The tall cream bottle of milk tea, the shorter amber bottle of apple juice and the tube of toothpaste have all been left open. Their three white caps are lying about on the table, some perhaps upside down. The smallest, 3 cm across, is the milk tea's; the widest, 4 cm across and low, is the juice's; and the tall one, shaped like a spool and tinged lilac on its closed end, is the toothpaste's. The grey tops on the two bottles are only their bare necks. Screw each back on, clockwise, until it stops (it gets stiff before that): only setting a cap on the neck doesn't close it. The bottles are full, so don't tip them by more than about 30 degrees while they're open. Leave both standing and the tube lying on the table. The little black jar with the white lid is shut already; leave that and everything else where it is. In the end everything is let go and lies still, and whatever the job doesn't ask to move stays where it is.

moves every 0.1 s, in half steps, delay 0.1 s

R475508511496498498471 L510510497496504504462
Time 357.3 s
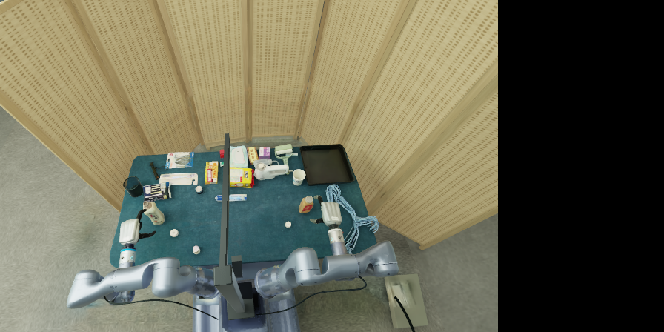C558 R578792369436563544524461589094e610724294 L382788355539566564462448576097e371722278

R449518519494496498471 L522520491494508510462
R410526533492494500490 L541532486489514513487
R392534541488492497500 L551540483485518515500
R376532546488490501500 L557544481483520515500
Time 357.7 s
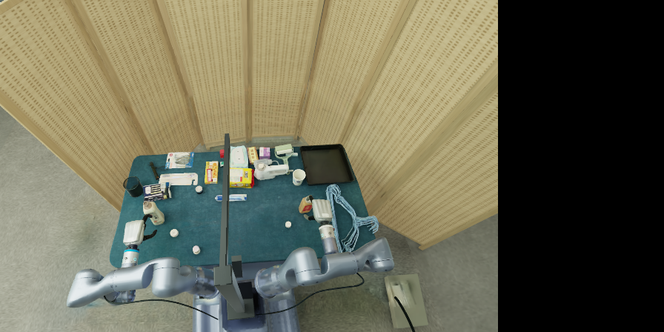C558 R564797375439569538518465592066e608730301 L389794352537574556474450583059e370722279

R378534544488492499500 L557542479483518517500
R378536544488492499500 L557542479485518517500
R378536544488492499500 L557540479485518517500
R380538544488492497500 L557540479483518517500
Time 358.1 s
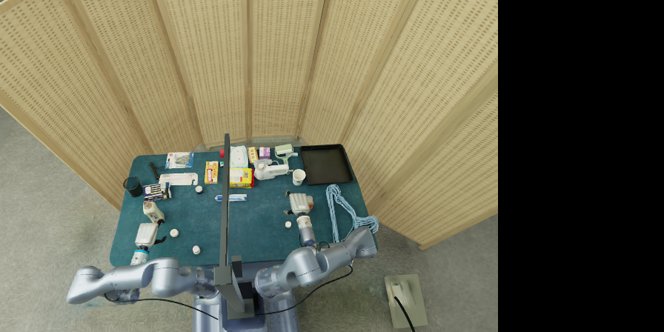C558 R541805384440575529512473595066e600741315 L399803348532585543492458590059e370722282

R382540542488492497500 L559540479483518515500
R384540542486492497500 L555540479483520517500
R386542542486490495500 L553540481483518517500
R386542542486490493500 L553540481483518517500
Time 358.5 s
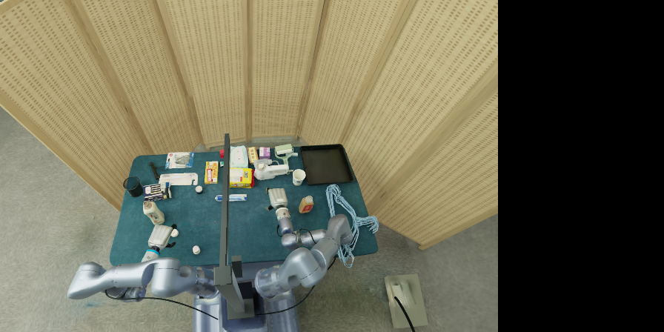C558 R518814393442579518505481598066e584750330 L410811344524593529510468594059e370723285

R386542542486490493500 L553540481483518517500
R384538542486490495500 L551540481481518517500
R384536544486490493500 L549542480481518517500
R382534544488492493500 L547544482481518517500
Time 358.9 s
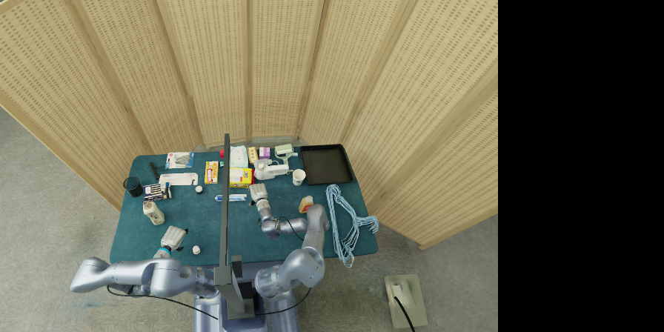C558 R496822402446584506498491600066e564752340 L420819340513598514526483595059e371725290

R382532544488492495500 L547546482481518517500
R396532535490494495500 L539542488485516513500
R412530532492496496500 L531540490487512511500
R437530519494496498500 L518536495492508510500
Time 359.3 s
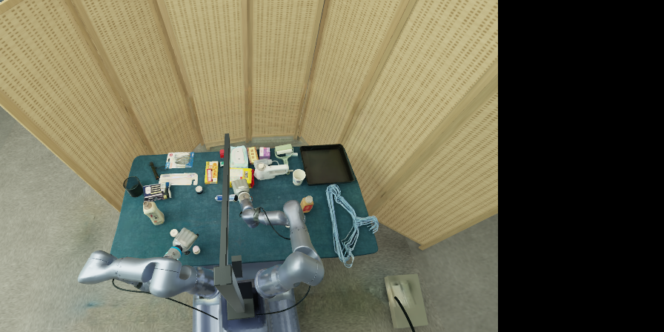C558 R475829410449586498493498600066e544752344 L427828338501600503539497592059e372730296

R457526512496496500500 L514530495492504504500
R482518505 L504516498
R492506502e484494501 L502504500
Re492492504
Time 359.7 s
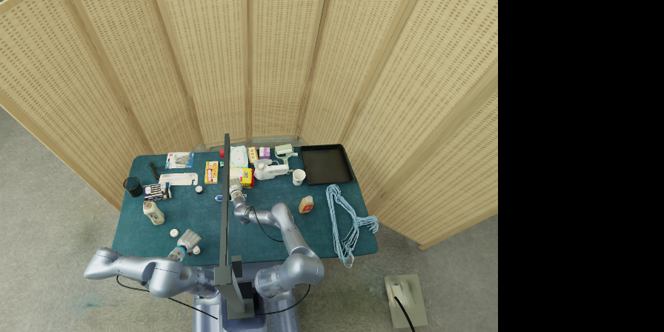C558 R469832411449586496492500600066e535753343 L429831337499600500540501591059e373733299

hold
hold
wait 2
R498514502 L500516500
R496528502 L502530500502502500500
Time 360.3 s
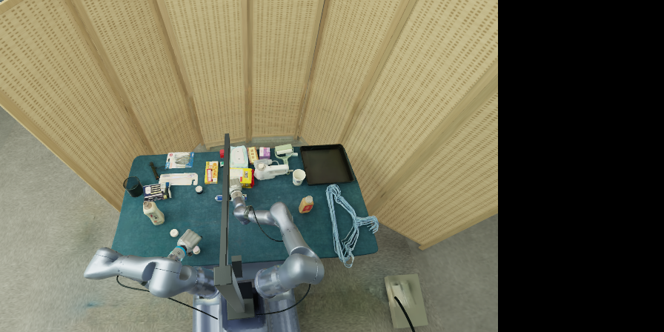C558 R470833412449586496492500600066e533753342 L428833337499600500540501591059e373735299

R492540498 L504536498
R488540495 L504536496
R490534495 L502532496
R492526496e467506482 L502524496
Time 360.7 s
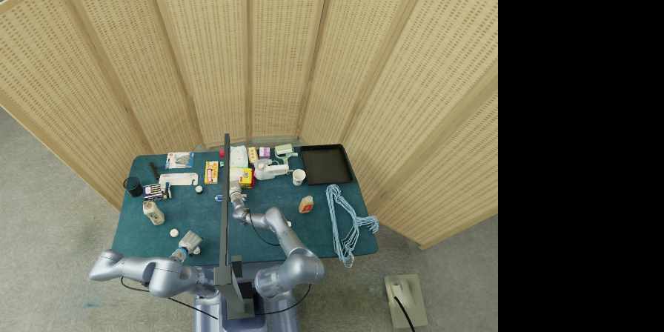C558 R468840412449586496492500600066e528756339 L429840337499600501541500591059e375740299

R496516498e475500489 L502516496
R498510498 L502510496
R498506498500500498460 L502504496498500498470
R498504498500500498460 L500502496498500498470
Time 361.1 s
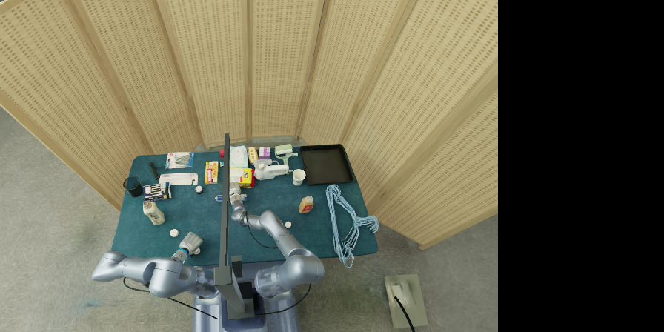C558 R468842412450586496492500600044e524757337 L429842337500600500541500591044e375742299

R498502498500500500486 L498500498500500500491
hold
hold
hold
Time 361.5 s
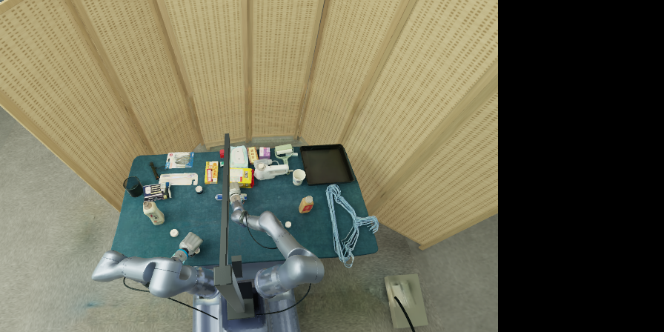C558 R467842412450586496492500600031e525756337 L429842337500600500541500591033e375741299

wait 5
R504480496500500506500 L505484516498492498500
R506460492499500512500 L508468532494482496500
R525444487503502524500 L515458565490468492500
R535442480502504536500 L518458581487458489500
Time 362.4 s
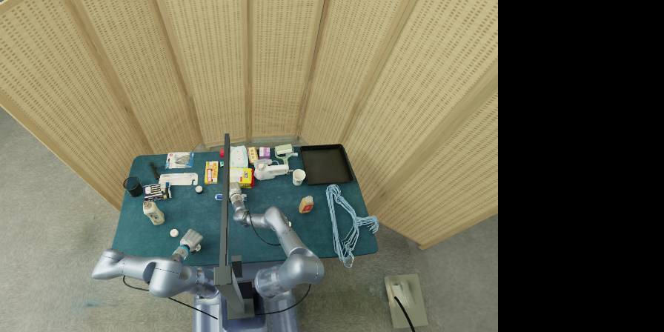C558 R468838410443582496492500600031e532755340 L431838341503600497533502594033e376740302

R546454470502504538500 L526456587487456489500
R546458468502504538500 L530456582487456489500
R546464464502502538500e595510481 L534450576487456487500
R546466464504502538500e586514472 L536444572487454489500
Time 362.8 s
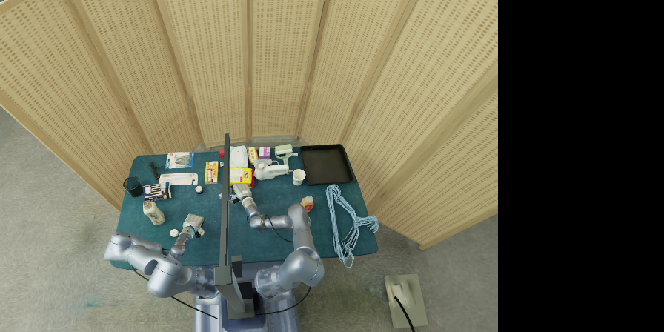C558 R476827403419558499497497600031e556756340 L436827361514599490498510599033e384738319

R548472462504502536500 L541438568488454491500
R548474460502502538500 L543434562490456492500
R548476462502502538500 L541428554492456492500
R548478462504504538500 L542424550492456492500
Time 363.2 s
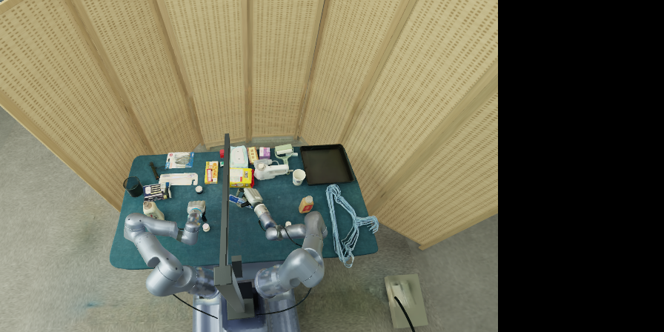C558 R485820395405531501500496600031e570761332 L443813374523597490467517593032e396733334

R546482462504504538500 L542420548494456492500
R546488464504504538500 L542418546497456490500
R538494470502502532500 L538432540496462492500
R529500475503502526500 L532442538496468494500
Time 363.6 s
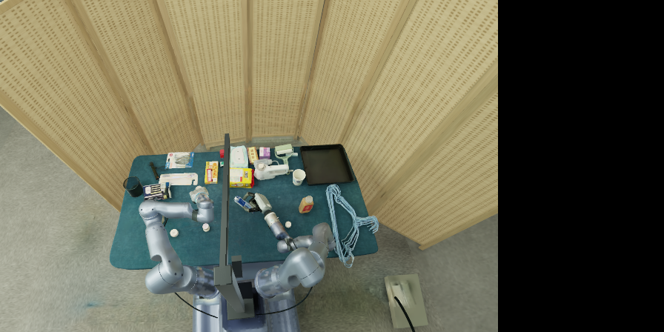C558 R494817388400503504504495600031e576766323 L450797385531595496441522578032e409727344

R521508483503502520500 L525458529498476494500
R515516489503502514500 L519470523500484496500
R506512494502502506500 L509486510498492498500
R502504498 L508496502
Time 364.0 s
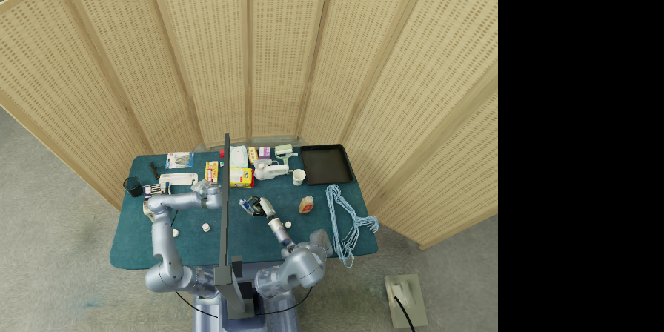C558 R497819385401491506506495600031e574770319 L454791390534594500432524569032e416724347

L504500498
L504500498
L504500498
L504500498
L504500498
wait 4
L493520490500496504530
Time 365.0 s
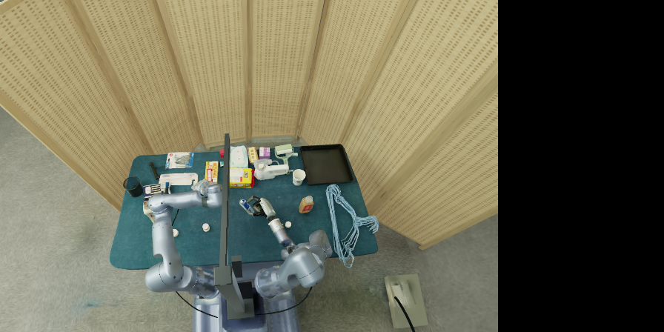C558 R497818385401491506506495600031e573770318 L454791390534594499432525569032e418724347

L485540477499490510530
L472564461497486518516
L464578452497482520505
L459584446495480522500e538536500
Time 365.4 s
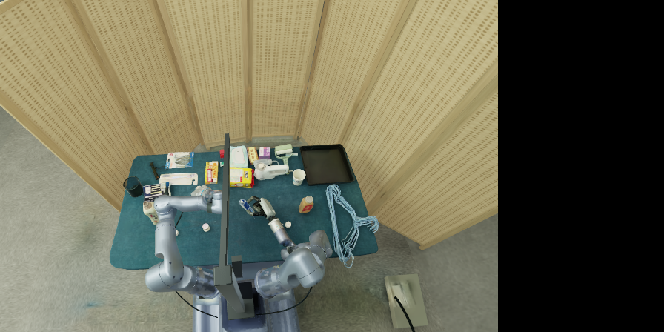C558 R497818385401491506506495600031e573770318 L450803383526597501424519562051e422730347

L459582446495480524500e542534500
L463582446495482526500
L465584446495480524500
L472574461497482520500
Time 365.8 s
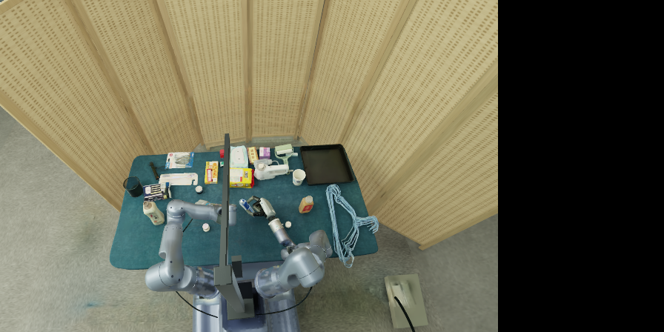C558 R497818385401491506506495600031e573770318 L442820372510600501413508548051e431739346

L477568471497486518500e553532487
L487554485499492512500e544514492
L495544490498496506500
L498522498
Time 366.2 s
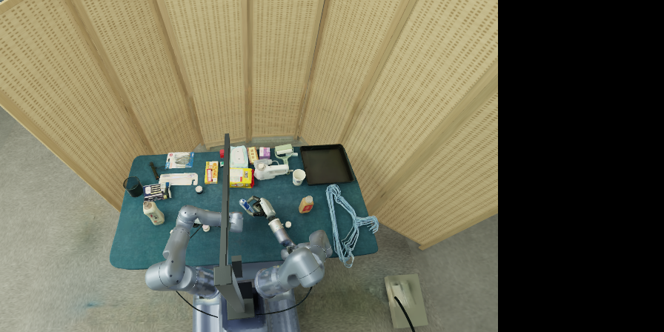C558 R497818385401491506506495600031e573770318 L439832368501600500409501541051e439745344

L500506500
hold
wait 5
L496514502
L496528502
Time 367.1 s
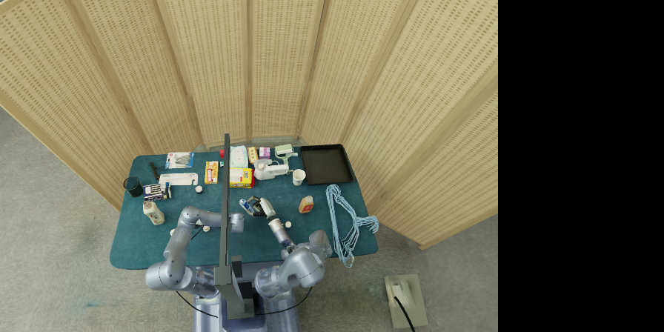C558 R497818385401491506506495600031e573770318 L439833368500600500409500541051e440747343

L498540496
L498540496
L498534498e520508493
L500526498e520502495
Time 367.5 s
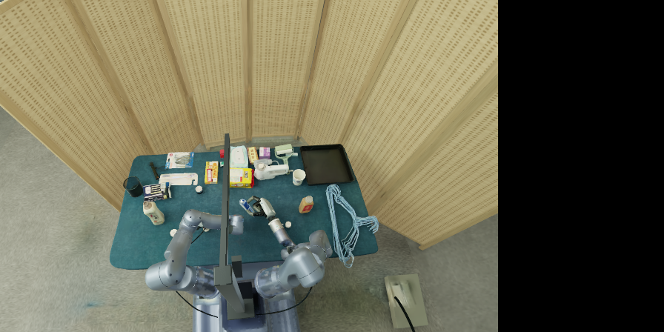C558 R497818385401491506506495600031e573770318 L438840368500600500409500541051e442750341

L502516496
L502512496
L502506498500500502472
L502504498500500502472
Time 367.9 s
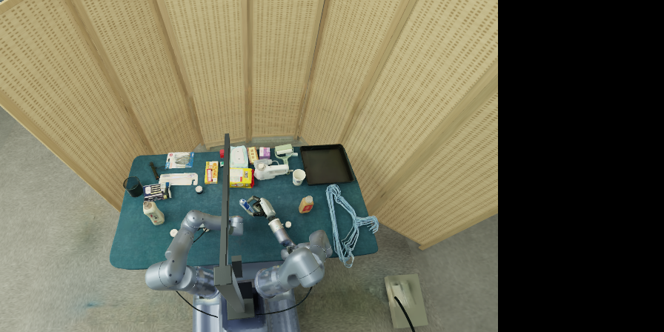C558 R497818385401491506506495600031e573770318 L438842368500600500409500541048e443750341

L502502496500500500487
hold
hold
hold
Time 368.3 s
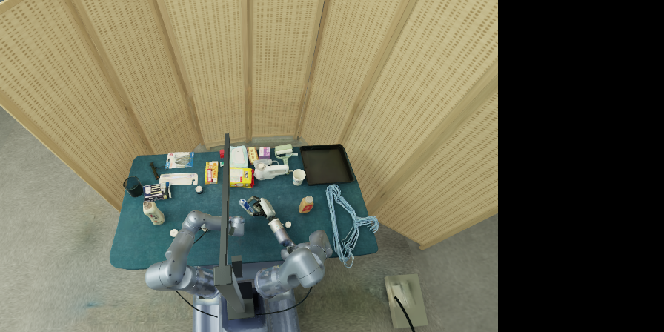C558 R497818385401491506506495600031e573770318 L439843368500600500409500541033e444750341

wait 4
R500502500 L510474505500502496500
L520448507500506494500
R500506498 L543422520503510490500
R500508498 L567408527503514484500
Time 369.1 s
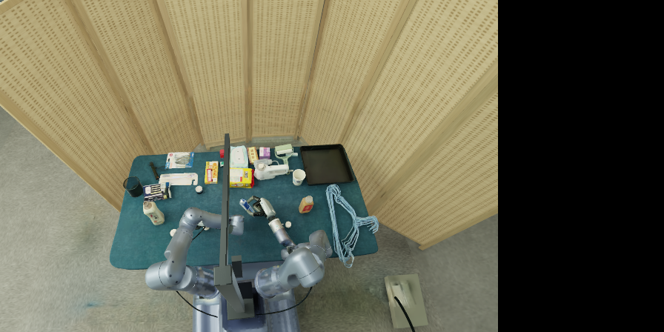C558 R497819385401491506507495600031e573771318 L443834369504600500411503545033e442744344

R500510496 L580406534505516482500
R500508496500498498500 L584410532505514482500
R500508496 L590416533503516482500
R502510498 L590418535503516482500
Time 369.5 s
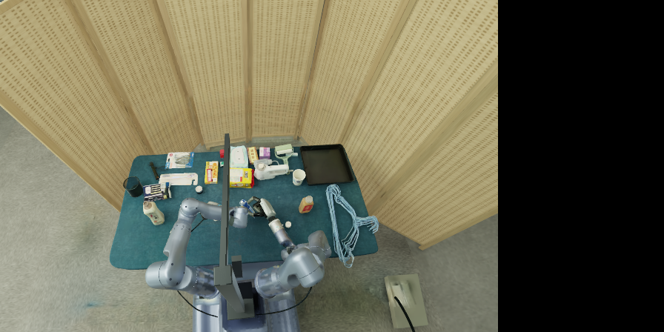C558 R497820385401491506506495600031e572771318 L460815376516599502417513555033e443731347

R500510498 L594420535505516480500e522434505
R500512496 L598422533505518480500e522436501
R500512496 L589436529503516482500
R500514496 L579448526503514482500
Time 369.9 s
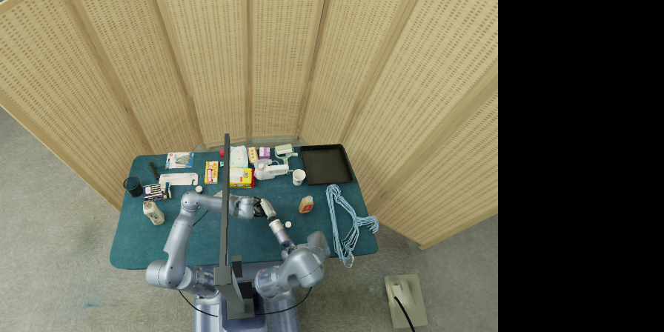C558 R498820385401490506506494600031e571772318 L478800382529596502426521564033e447721348

R500514496 L559472519503512486500
R500516498 L547490512503508490500
R500516498 L526500505500504494500
R500514496498500494500 L514500501
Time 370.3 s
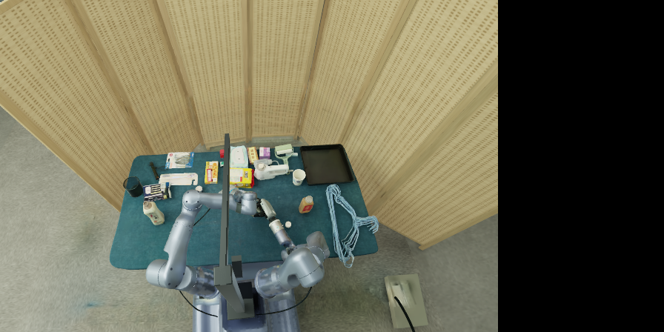C558 R498820385401490505506493600031e571772318 L487797385536593501432525569033e448718348

R500514496496500494500 L504500500
R502514498
R502514498
R502514498
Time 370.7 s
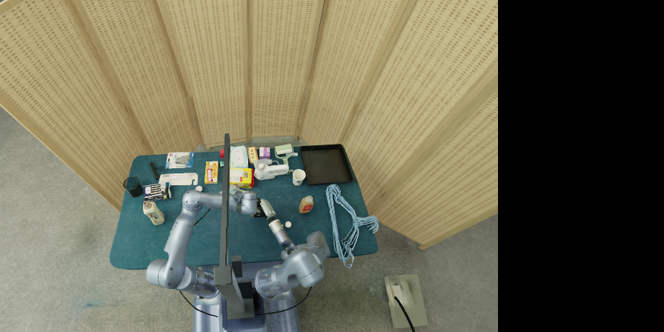C558 R497820385401491506506493600031e571772318 L487797385536593501432526569033e449718348

R502512498
R502512498
R502512498
R502512498
R502512498
R502512498
R502512498
R502510498 L504508498
R502506498500500498500 L506516498504500500500
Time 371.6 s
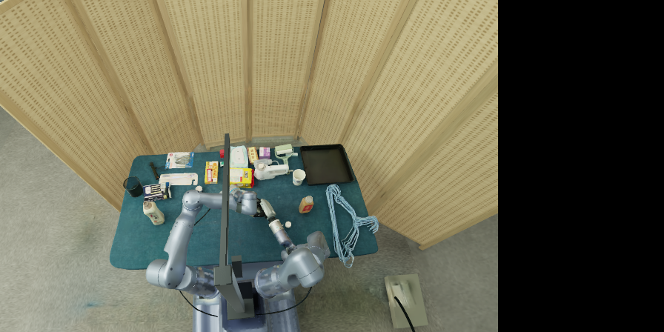C558 R497820385401491505506494600031e571772318 L487797385536593501432526569033e449718348

R502506498 L508522498
R502508498 L508522498
R502508498 L508518498502500500500
R502508498 L508516498
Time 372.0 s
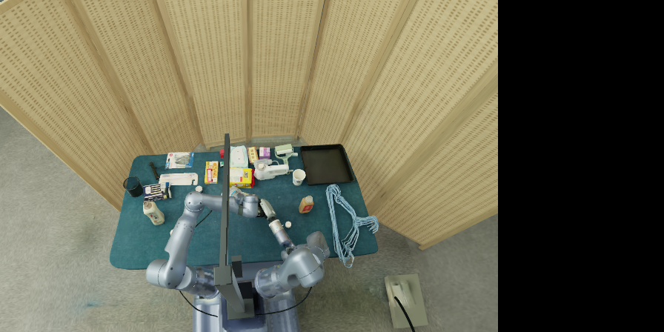C558 R497820385401490506506493600031e571772318 L489801385536593503432525569033e450721347

R502506498 L506514498
R502506498 L508514496
R502506500 L506512492
R502506500 L504506492
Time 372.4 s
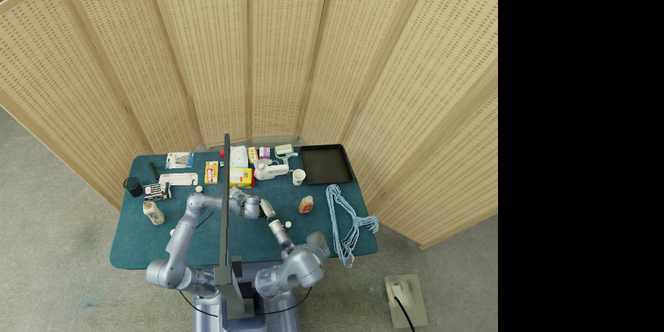C558 R497820385401491505506493600031e571772317 L489803386536593504431524569033e451722347

R502506500 L504504492
R502506500 L504504492
R502506500 L504506492
R502506500 L502506492504512500500
R502506500 L502504492508524500500
R502506500 L502506492512538501500
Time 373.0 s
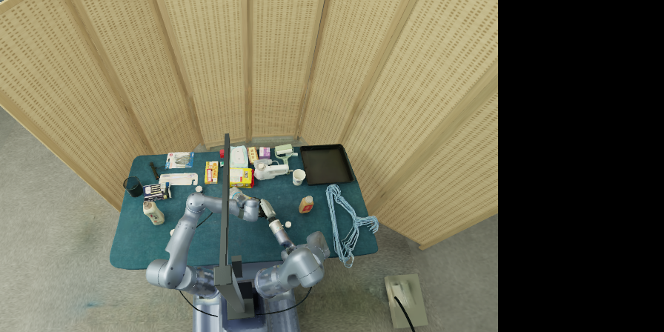C558 R497820385401491505506493600031e571772317 L489803386536593505437520575033e449722348

R502506500 L502506494514546499500
R502506500 L500506494516548499500
R502506500 L500506494516548499500
R502506500 L500506494516548501500
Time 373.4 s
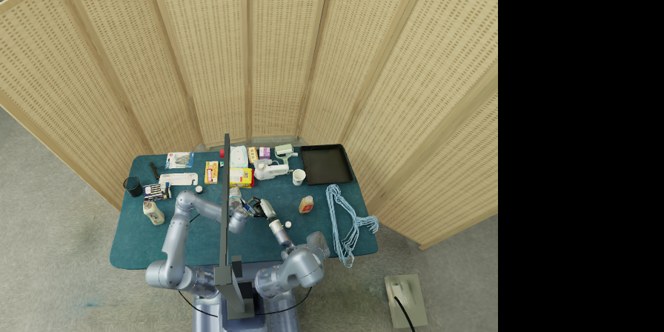C558 R497820385401491505506493600031e571772317 L490803385538593505466509594033e439721349

R502506500 L498506494516548501500
R502506500 L498506496516548501500
R502506500 L498506496516548499500
R500506500e499496510 L496508496518550499500e426504490
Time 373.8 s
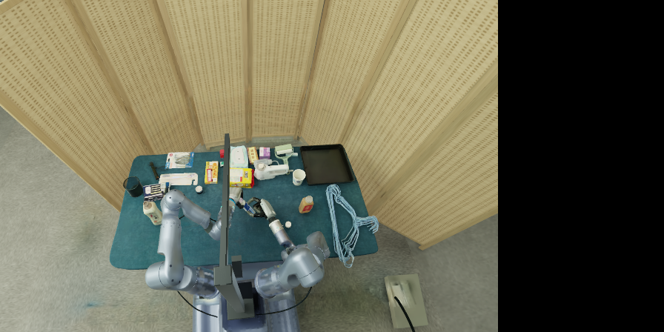C558 R498820385401491506506493600031e571772318 L490803385539592504499496600033e426720349

R500506500e499496510 L496508496518550501500
R500506498 L494508496518548503500
R500504498 L494508494516548501500
R500504498 L494506496518550501500
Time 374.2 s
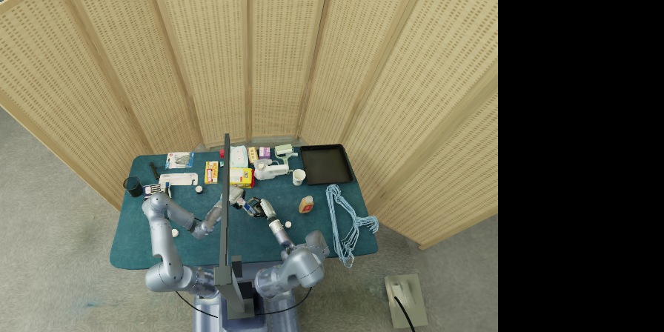C558 R498820385401491506507493600031e571772318 L490803385541591502533483593033e412721345

R500506498 L494506496520550503500
R500506498 L494504498520548503500
R500506500 L494502500520550503500
R500506500 L494502500522550503500
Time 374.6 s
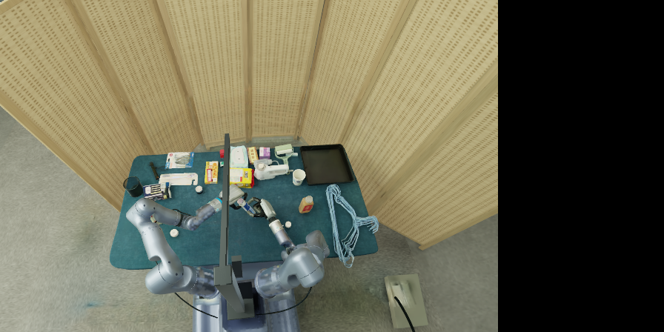C558 R498820385401491506506493600031e571772318 L490804384542591499561473574033e402722341

R500504500 L494502500526552503500
R500504500 L494504502528554503500
R500506500 L494502502528558505500
R500506498 L496502502528554505500
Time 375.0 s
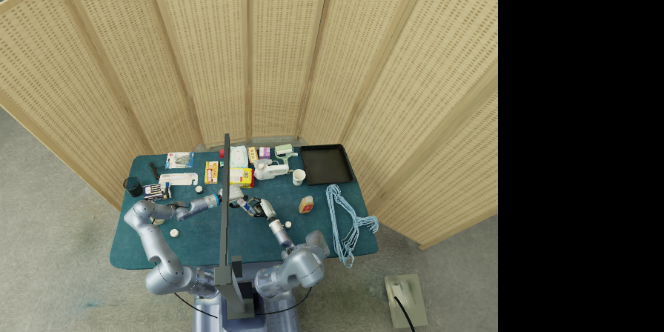C558 R498821385401491506506493600031e571772319 L489804384542591497582464544033e403725341

R500504498 L496500502526550501500e547528520
R498504498 L496500502520542501500
R498504498 L496500502516534501500
R498504498 L498500504510518501500
